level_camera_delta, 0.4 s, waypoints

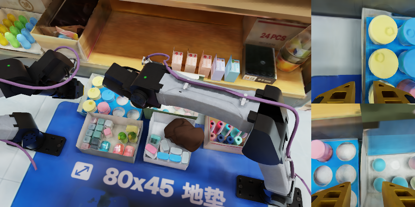R -23 562 345, 5 82 57, 97 9 -21, 29. L -276 600 378, 20 87 46, 98 -15 -15, 15. Camera 703, 0 88 47, 100 0 0

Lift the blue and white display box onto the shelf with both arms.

R501501500500500499501 L505548503500503500499
